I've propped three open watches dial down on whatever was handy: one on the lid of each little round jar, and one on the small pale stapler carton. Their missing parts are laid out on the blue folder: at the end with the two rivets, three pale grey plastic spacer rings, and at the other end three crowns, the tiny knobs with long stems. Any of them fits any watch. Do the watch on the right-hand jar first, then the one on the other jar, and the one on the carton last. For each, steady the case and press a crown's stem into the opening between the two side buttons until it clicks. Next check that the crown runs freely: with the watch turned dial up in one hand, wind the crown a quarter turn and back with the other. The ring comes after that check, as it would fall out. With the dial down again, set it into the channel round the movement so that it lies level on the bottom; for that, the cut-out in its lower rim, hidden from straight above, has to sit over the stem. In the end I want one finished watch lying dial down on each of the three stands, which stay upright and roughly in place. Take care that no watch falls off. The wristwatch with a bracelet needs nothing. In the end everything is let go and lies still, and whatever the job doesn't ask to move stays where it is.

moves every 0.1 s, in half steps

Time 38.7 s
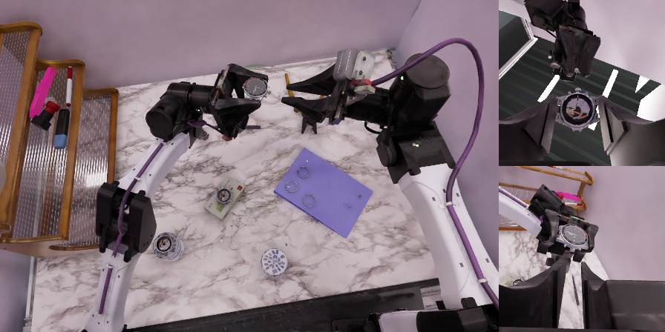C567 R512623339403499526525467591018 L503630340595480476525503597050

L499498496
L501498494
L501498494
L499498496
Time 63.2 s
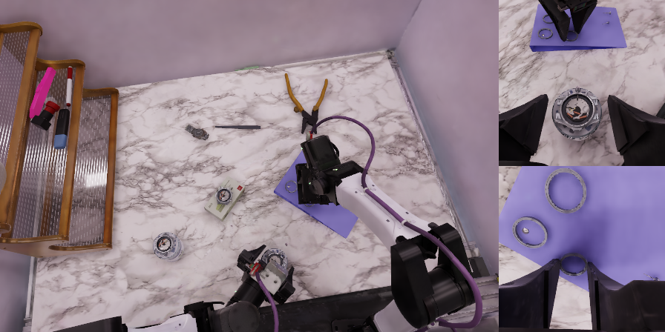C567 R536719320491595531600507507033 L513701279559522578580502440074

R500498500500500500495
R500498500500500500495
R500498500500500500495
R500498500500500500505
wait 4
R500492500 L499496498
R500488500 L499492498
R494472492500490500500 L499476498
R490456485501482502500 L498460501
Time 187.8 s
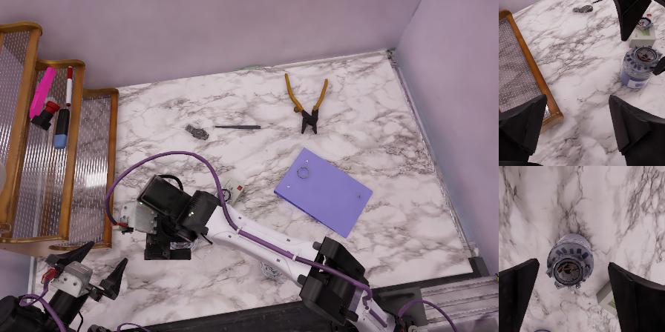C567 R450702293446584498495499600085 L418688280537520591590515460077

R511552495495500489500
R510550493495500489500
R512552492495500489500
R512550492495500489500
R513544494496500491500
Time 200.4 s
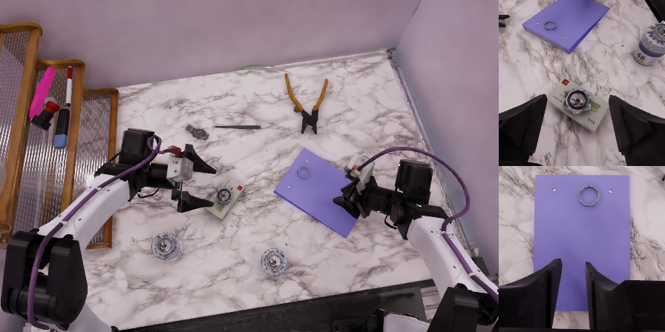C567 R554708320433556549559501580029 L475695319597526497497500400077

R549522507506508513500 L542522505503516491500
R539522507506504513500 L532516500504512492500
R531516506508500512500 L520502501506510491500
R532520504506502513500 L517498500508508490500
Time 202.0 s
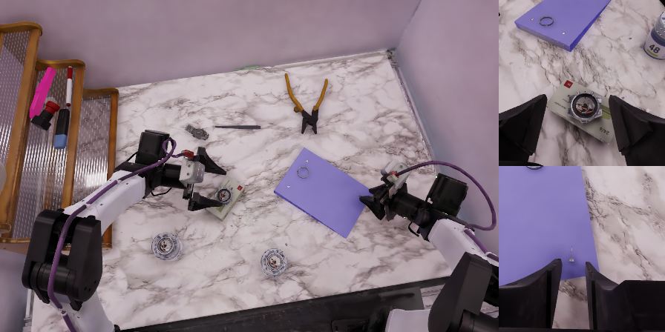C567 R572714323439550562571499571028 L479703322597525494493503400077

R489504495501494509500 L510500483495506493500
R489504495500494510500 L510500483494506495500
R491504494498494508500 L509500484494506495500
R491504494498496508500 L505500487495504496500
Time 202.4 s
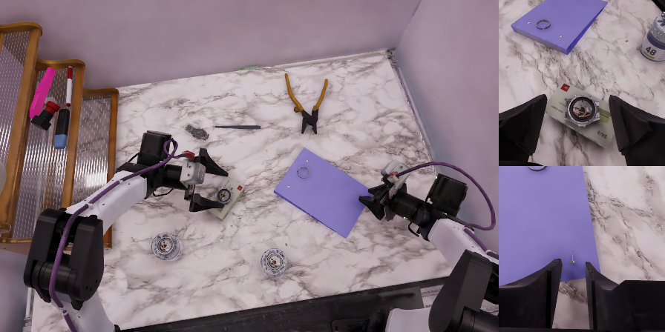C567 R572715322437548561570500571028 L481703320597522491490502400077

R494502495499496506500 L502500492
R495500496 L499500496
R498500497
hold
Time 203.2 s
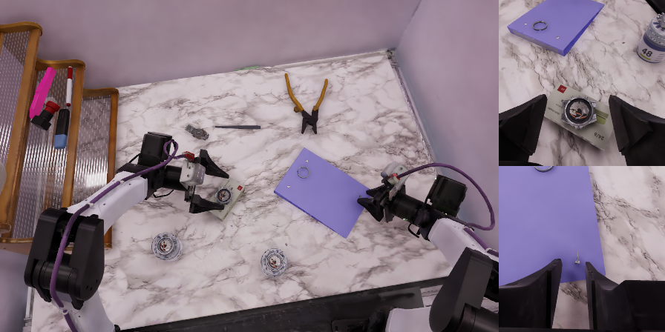C567 R571715321435547560569503573028 L481703319597521490490501401077

R502498503
R503498505
R503498505
R503498505
R503498505
R502498503
R502498503
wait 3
R501502504502502499492 L501502502
R497504507501504497492 L503508501
R494508509501506497494 L507518500
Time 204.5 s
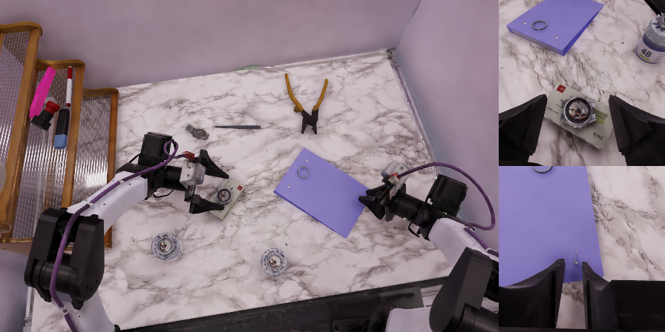C567 R571715322435546561569502572021 L481703319597521490490500401077

R494514509499508498500 L510526500
R491516504497506499500 L510526500
R489522498496506501500 L509530503
R488526494494504502500 L506530505
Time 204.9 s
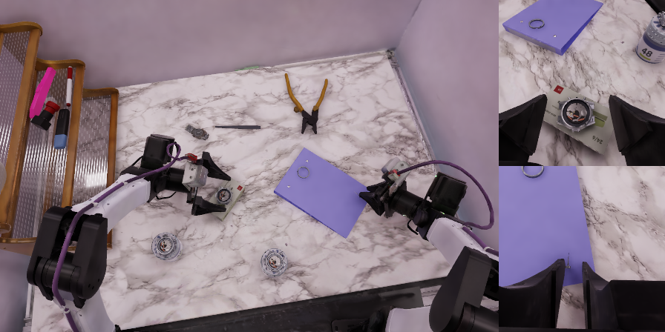C567 R572714325438546563571500570021 L482705319597521490489499401077

R489528491494504502500 L505528504
R489528488494502502500 L502530503
R489528488 L502530503
R489524488 L503526505
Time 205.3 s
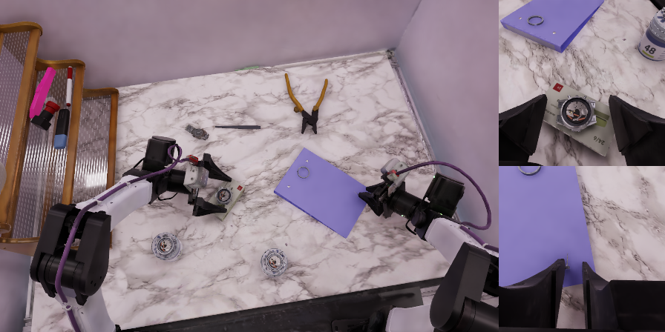C567 R572716325438546564572501570021 L482708319597521490490499401077

R489524488 L502524503
R488522486 L502520503
R488520486 L502518503
R487520485 L501518502
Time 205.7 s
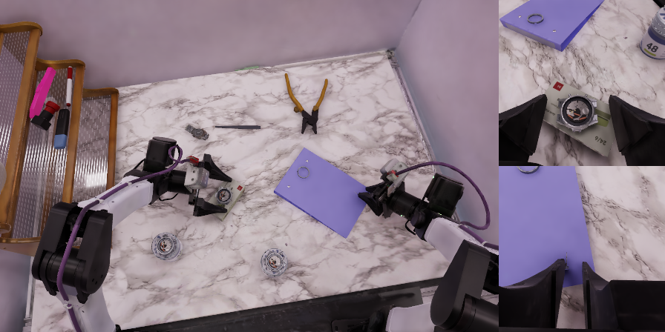C567 R572717325438546564572500570021 L482709319597521490490500401077

R488518486 L501516502
R488518486 L501516502
R487518485 L501514502
R488516486 L501514502
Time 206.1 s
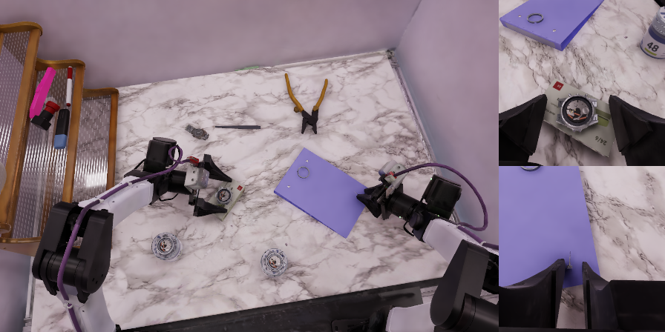C567 R571718324438546563572502570021 L482709319597521490490500401077

R493510493 L501514502
R500502500 L501510502
L499506503
hold
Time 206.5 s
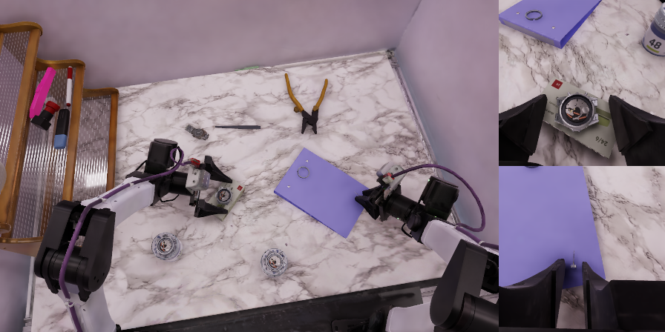C567 R570719323438547563572502569021 L483711319597521490490501401077

hold
hold
hold
hold
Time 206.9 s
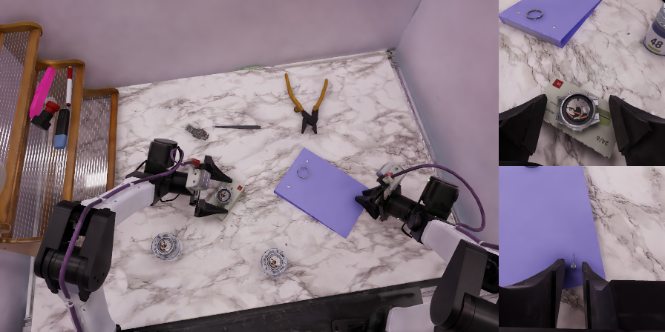C567 R570719323438547563572502569021 L483711319597522490490501401077

R500498500500500500480 L500498500500502500460
R500500500500500500480 L500498500500502500460
R500500500500500500488 L500498500500502500460
L500498500500500500460
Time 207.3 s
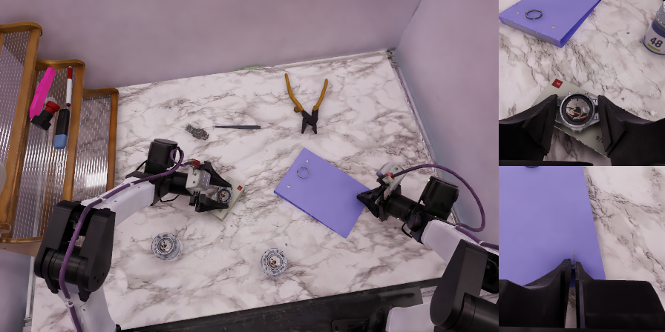C567 R570719323438547563572502569005 L482711319597522490490502401049

L499498503500500500460
L499498503498500501460
R500492500 L499490503
R500484500 L499482503
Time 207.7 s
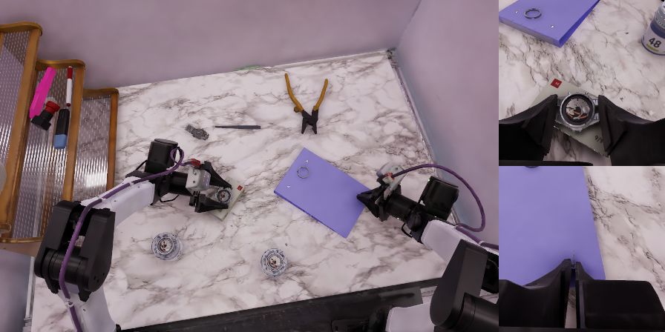C567 R570719323438547563572502569005 L482711319597522490489500401049

R496466498507496495496 L501460504
R491448497513492494496 L501440504
R481436494525484487496 L517424507506502498490
R470432492535476481496 L534410511511504498490
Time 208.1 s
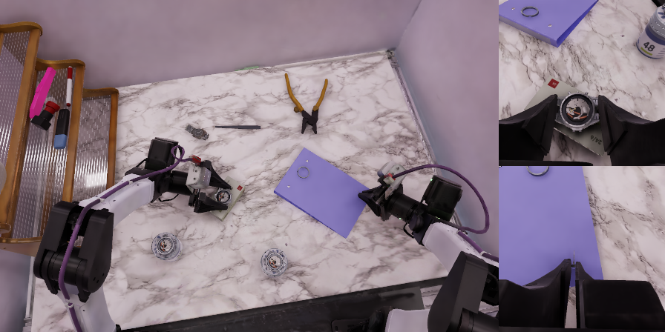C567 R570715323438546563571499570005 L482710318597523489489495401049

R464446486537472479496 L562412513514508495490
R461460478534472482496 L584422512512510496490
R462466477530472484496 L594436513509510496490
R465466481531474486496 L597446518511508495490
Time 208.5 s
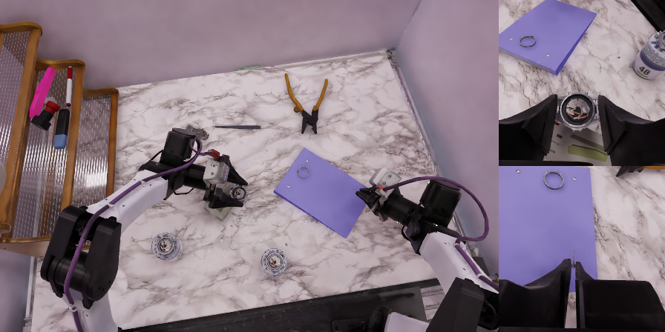C567 R566708322436542564561478576005 L495701317596523482482497402049

R466462482531474486496 L596458523509506496490
R465464481531474486496 L595472524507506495490
R471468486526478489496 L572480523505504497490
R470470484525478490496 L574478522507504495490
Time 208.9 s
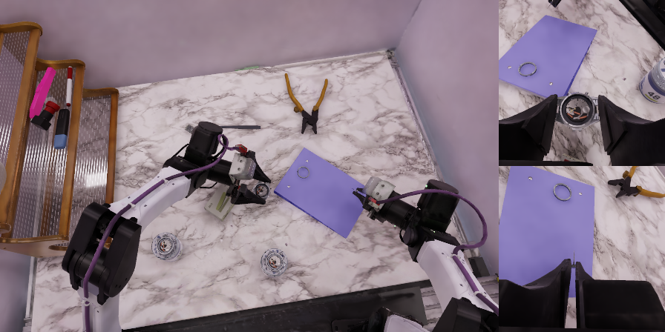C567 R563704321433539563552463577005 L508699318595523477477497403049

R470472484525476490496 L576472523508504494490
R468468481528474488496 L590468525510506493490
R470472482523478491496 L579470519508504494490
R466472479523478491496 L579470516508506494490
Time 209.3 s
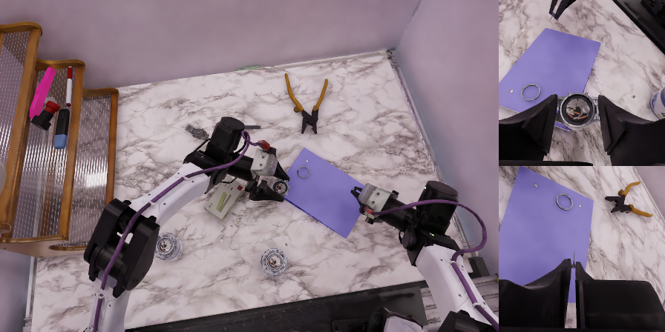C567 R560700321431537562544453576005 L519698319594522473473498404049

R465474481522478490496 L577472517507504495490
R464474479524476489496 L582470521507504495490
R470478482519480492496 L565476513505504497490
R470484484515484494496 L555482506
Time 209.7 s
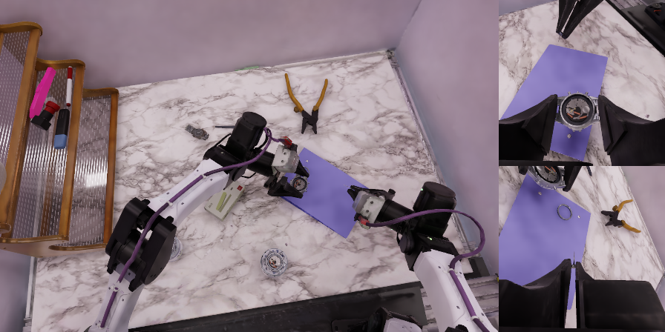C567 R557696320428534560534441574005 L531696321593522469468501405049

R469492487509488496496 L545482508502502499490
R468492488508488497496 L542480512
R475488495511492498496 L538480513503502498490
R484486501511494498496 L533482506
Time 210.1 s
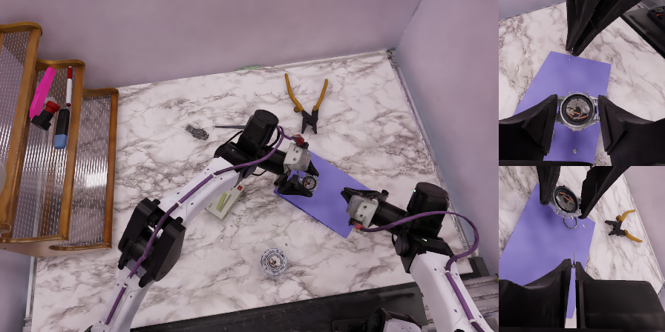C567 R552696318425534557529440574005 L537696321592522467466500406049

R488488501509496496496 L528482505
R487488502508498497496 L523482506
R483490504506500498496 L523482506503500498490
R483490507506500498496 L525480507
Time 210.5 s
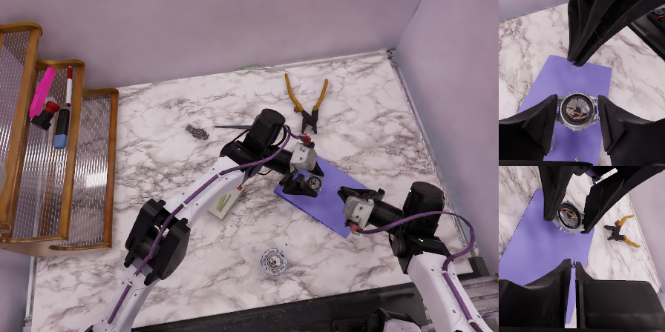C567 R550696319424533556527438574005 L540696321591522466465500406049

R487492506 L522482507
R492492506 L516484506
R495494503 L511484505
R497496502 L508482509
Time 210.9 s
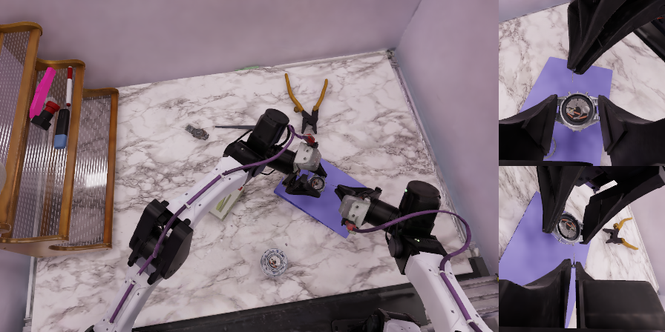C567 R549695319424533556527437573005 L542696321591523466465499406049

L507480510
L508480509504498495490
L507482507504500495490
L506486505
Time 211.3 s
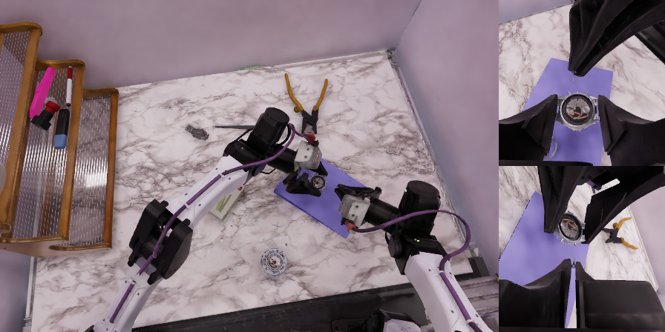C567 R549695320425533557527437573005 L542694322591522466466499406049

L505490507505500497490
R499496498 L502494503
R500494500
R500494500
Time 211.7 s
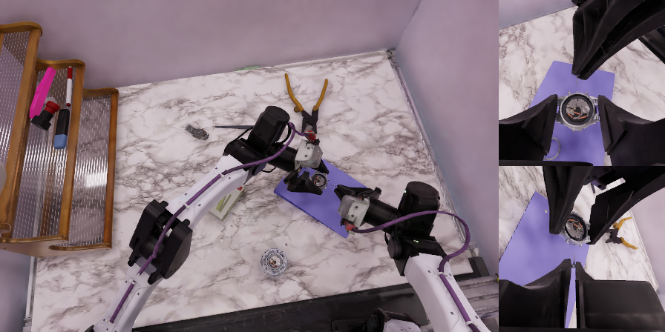C567 R548695319425533557528437573005 L542693322592522466466501406049

hold
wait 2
R498498501
R494498502
R492498503500498500496
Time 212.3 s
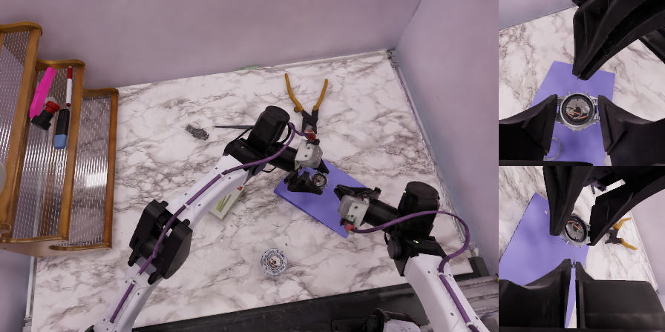C567 R548695319425533557527437573005 L542693322592522467466501406049

R492496506
R496496505
R499496506
R502496506
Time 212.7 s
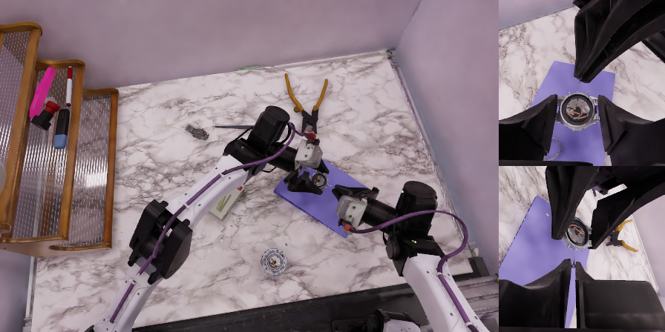C567 R547695319424533556527437573005 L542693322592522467466501406049

R502496506
R502496506
R502496506
R502496506
R502496506
R501498504
R501496504
R501496504
R501496504
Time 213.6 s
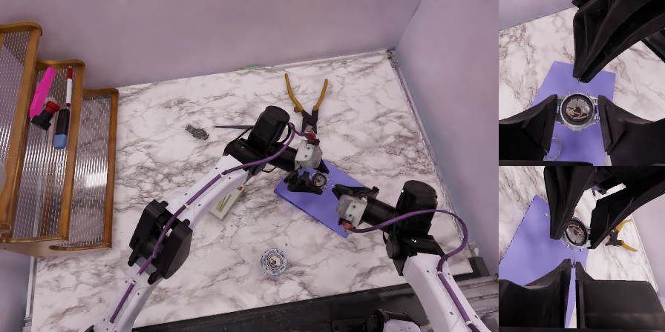C567 R547694320424533557527437573005 L542693322592522467465501406049

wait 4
R499500498
R497500499
R494500499
R493500497500498500496
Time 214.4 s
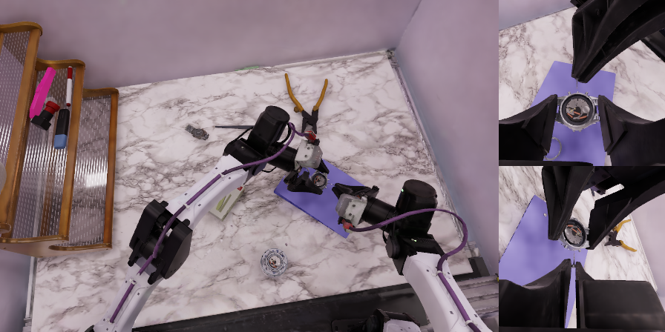C567 R547694320424533557527437573005 L542693322592522467466501406049

R493500497
R494502499
R494502499
R494502499
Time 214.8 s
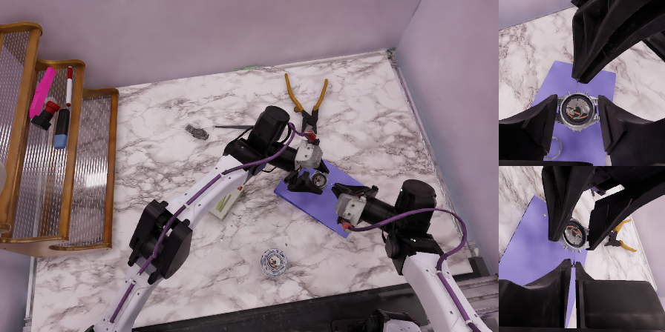C567 R547694320425533557527437573005 L542693322592522467466501406049

R494502499
R495500496
R495500496
R495500496
R495500496
R495500496
R495500496
R495500496
R496500498
R496500498
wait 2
R499502498
hold
R500502500
R500504500
R500504500
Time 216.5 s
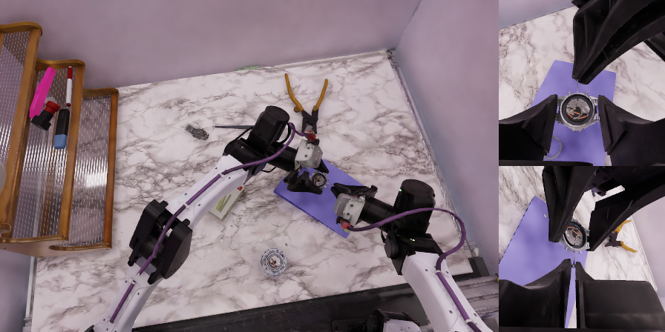C567 R546694320425533557527437573005 L542694322592522467466501406049

hold
hold
R499504498
hold
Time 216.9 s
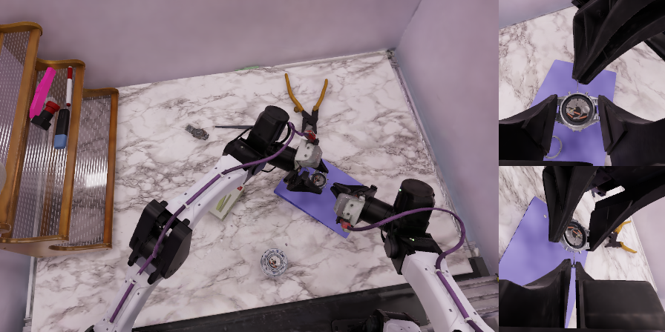C567 R546694321424533556527436573005 L542694323592522467466501406049

R499502498
hold
R503504501
R503504501
R503504501
R503504501
R503504501
R503504501
R503504501
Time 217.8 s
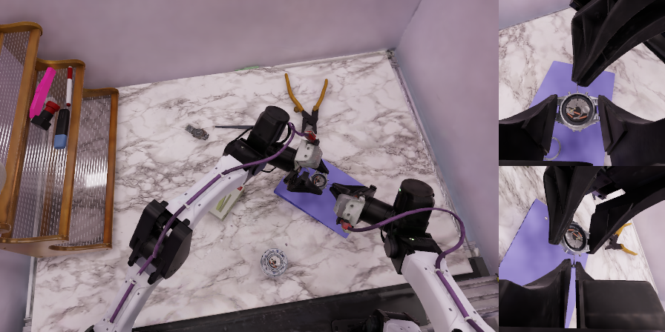C567 R545694320423532555526437573005 L542693322592522466465501406049

R503504501
R503504501
R503502501
hold
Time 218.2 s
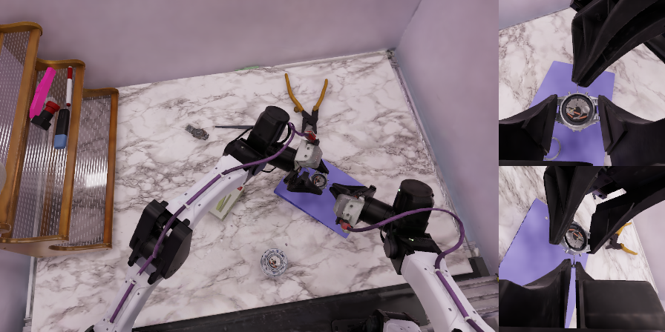C567 R545695320423532556526437573005 L542693322592522466465501406049

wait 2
R501502502
R498500501
R493500505
R489500505
R485498506
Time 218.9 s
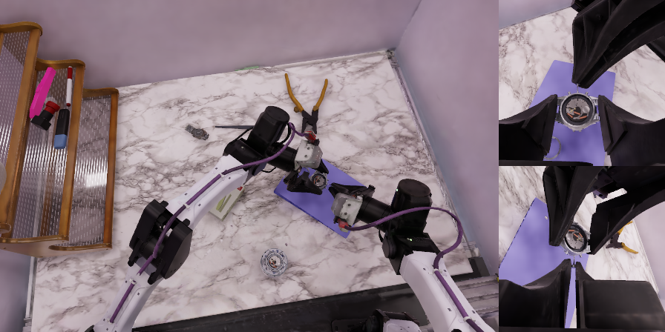C567 R545695321424533556526437573005 L542694322592522467466501406049

R482498505
R485498506
R486500505
R481494501503494505496 L509496489501504497490
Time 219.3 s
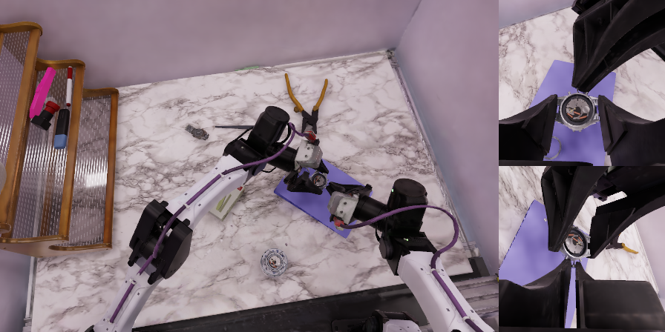C567 R544695321425534557527437573005 L542694322592522467466501406049

R474488498506488505496 L516492477502508496490
R471482496507486507496 L521490471501510494490
R472484495507486507496 L521488471501510494490
R471480493507484507496 L522488465501512494490
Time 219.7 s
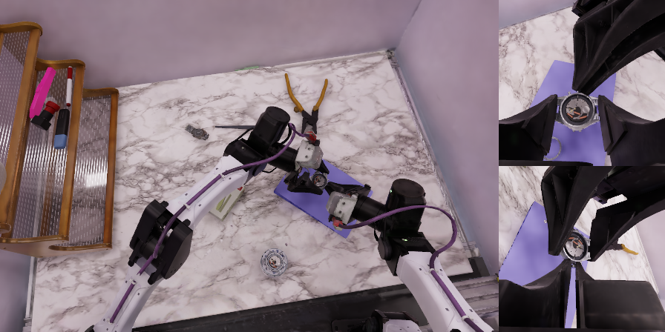C567 R543695321425533557527437573005 L543694322592522467466501406049

R468478493508482509496 L524486461503514493490
R465476492508480509496 L528484456503514493490
R462474490511478509496 L530484452502516492490
R459470490511476509496 L534482447502518492490
R456468489512474511496 L536480443502518492490
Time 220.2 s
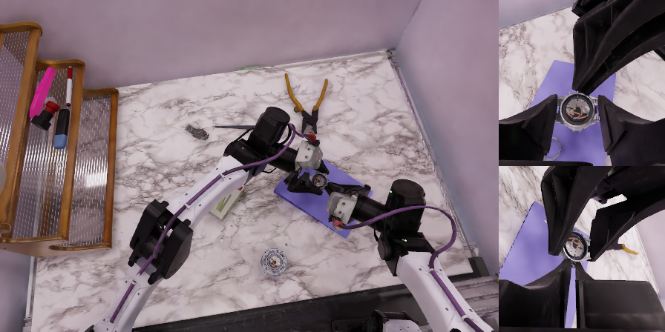C567 R543695321425533557527437573005 L543694322592522467466501406049

R456468489512474511496 L537480445502518492490
R456468489512474511496 L537480445502518492490
R456468489512474511496 L537480445502518492490
R456468489512474511496 L536480446502518492490
R456468489512474511496 L536480446502518492490
R456468489512474511496 L536480446502518492490
R456468489512474511496 L536480446502518492490
R456468489512474511496 L536480446502518492490
R465474492508480509496 L528484459503514493490
R474480494507484507496 L522488468501510494490
R479484495506488505496 L515490475502508496490
R485488496505490504496 L511492480501506497490
R488490496504492502496 L507494485
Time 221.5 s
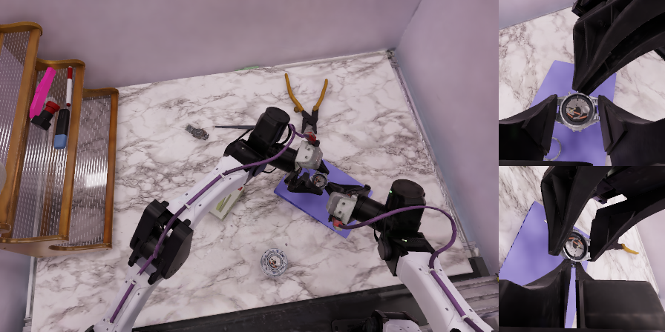C567 R543695321425534557527437573005 L543694322592522467466502406049

R493492497502494503496 L505494489500504500490
R496494498501496502496 L501496494500502500490
R500498500501498502496 L499498498
R502498499500500500496 L497498499500500500490
R502498499500500500514
R502498499500500500514
R502498499501500502512
R498500497 L498494504
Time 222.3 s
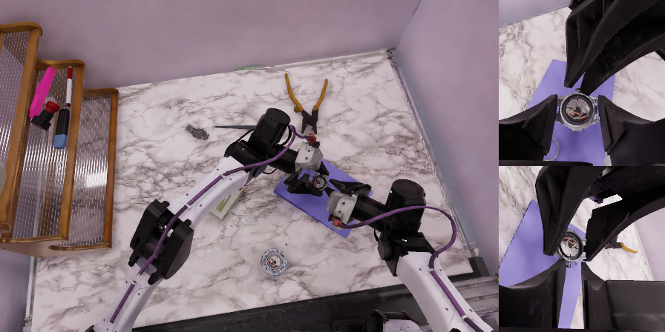C567 R543695322426534558528436572018 L543695322592522467465501406049

R498500497 L498492504
R497500495 L498492504
R497500495 L498492504
R498500494 L498492504
R501500494 L498492504
